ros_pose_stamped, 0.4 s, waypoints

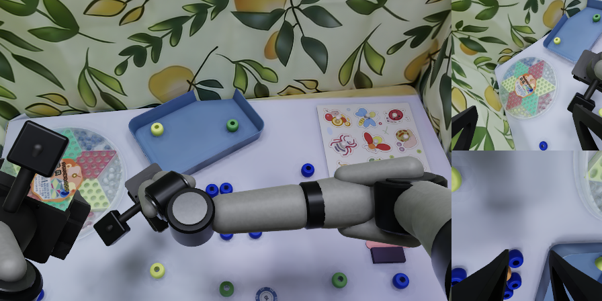R 363 129 91, 23 12 -97, 82 51 26, 38. L 282 239 368, 80 -2 -59, -34 -83 -43, 89. Camera 12 48 827, 53 -7 -85, -13 -99 0
right_pose: {position: {x: 0.3631, y: 0.1293, z: 0.0912}, orientation: {x: 0.483, y: 0.866, z: 0.110, w: 0.070}}
right_gripper: {position: 0.0383}
left_pose: {position: {x: 0.2817, y: 0.2391, z: 0.3682}, orientation: {x: -0.853, y: 0.263, z: -0.434, w: 0.120}}
left_gripper: {position: 0.0892}

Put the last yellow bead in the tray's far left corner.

right_pose: {position: {x: 0.2841, y: 0.1349, z: 0.0822}, orientation: {x: 0.497, y: 0.864, z: 0.073, w: 0.045}}
right_gripper: {position: 0.0396}
